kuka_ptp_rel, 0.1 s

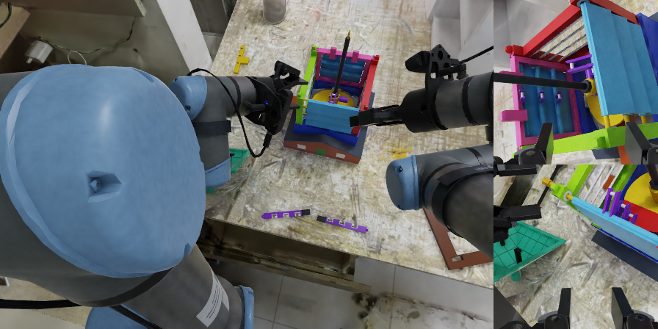R joints -70 -99 -132 -11 124 4, 469 -68 280, 18 66 -73, 47 -71 -53, 30. L joints -77 -104 -140 7 49 -244, 531 72 260, 56 -54 -63, -64 20 -74, 52. Camera 91 7 885, 36 21 -91, 23 -96 -13

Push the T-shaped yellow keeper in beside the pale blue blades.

R: PTP_REL {A1 0.13, A2 -0.09, A3 0.18, A4 -0.42, A5 0.10, A6 0.41}
R: GRIP(29.3)
L: PTP_REL {A1 0.35, A2 0.40, A3 0.88, A4 -2.37, A5 0.34, A6 1.91}
L: GRIP(46.5)
